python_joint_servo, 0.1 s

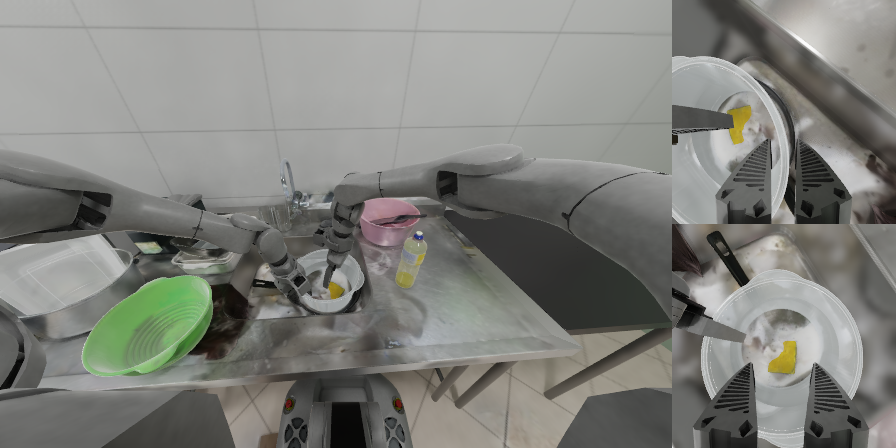R joints 19 -9 -108 -70 89 -62 3, 405 43 135, 13 14 -98, 89 -46 6, 102. L joints -26 52 131 -110 0 11 -40, 335 153 89, 14 -19 -97, -70 68 -23, 44. Base. Camera -110 25 718, 84 0 -55, 0 -100 -1
right.servo_j([0.330, -0.158, -1.884, -1.223, 1.552, -1.081, 0.050])
right.gripper.move(0.102)
left.servo_j([-0.455, 0.913, 2.291, -1.924, -0.007, 0.192, -0.699])
left.gripper.move(0.044)
base.move(0.000, 0.000, 0.000)

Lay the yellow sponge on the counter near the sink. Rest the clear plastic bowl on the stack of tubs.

right.servo_j([0.305, -0.118, -1.899, -1.158, 1.522, -1.060, 0.083])
right.gripper.move(0.103)
left.gripper.move(0.045)
